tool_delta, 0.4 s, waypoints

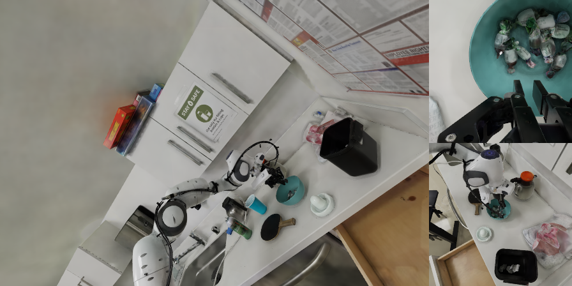R -32 499 922, 17 98 6, -86 11 51, 18. Camera 597, -9 7 99, 59 81 0

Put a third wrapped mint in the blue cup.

R499480509502503503501
